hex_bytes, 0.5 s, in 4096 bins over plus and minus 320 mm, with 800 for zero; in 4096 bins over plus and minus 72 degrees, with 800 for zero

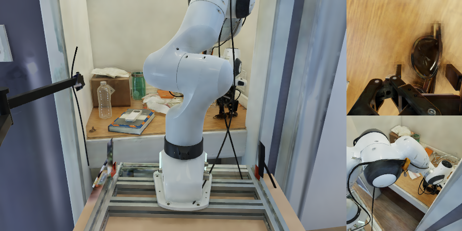R 278 493 1271, -3 100 -2, -50 0 87, 70. Camera 506, 0 36 93, 100 0 0

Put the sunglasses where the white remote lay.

8028017FC8008008005DA
